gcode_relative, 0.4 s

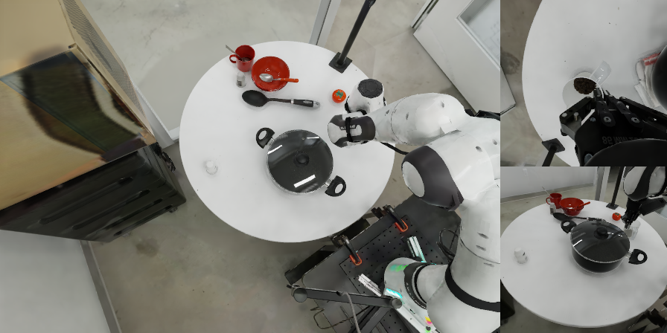R 532 -203 69, -2 -9 -100, 16 98 -9, 3. Camera 355 367 1170, 23 -15 -96, -56 -83 0

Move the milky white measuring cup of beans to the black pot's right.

G91 G1 X0.0 Y0.0 Z0.0 A0.0 B0.0 C0.0 S3.6
